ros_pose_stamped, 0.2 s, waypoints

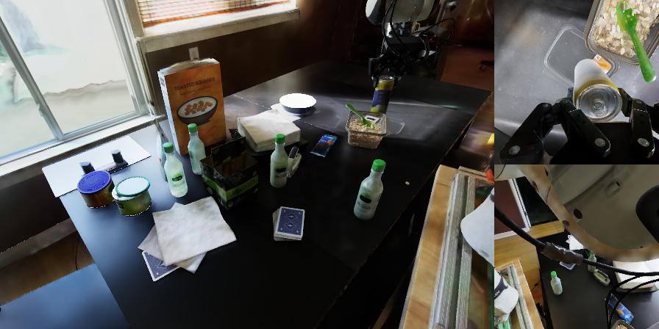R 352 -561 160, -3 -1 -100, 86 51 -3, 58. Camera 202 507 517, 48 -64 -59, -81 -58 -4
pose: {position: {x: 0.3515, y: -0.5608, z: 0.1603}, orientation: {x: -0.494, y: -0.870, z: 0.012, w: 0.010}}
gripper: {position: 0.0582}

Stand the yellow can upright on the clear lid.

pose: {position: {x: 0.3634, y: -0.5660, z: 0.1492}, orientation: {x: -0.505, y: -0.863, z: 0.001, w: -0.002}}
gripper: {position: 0.0183}
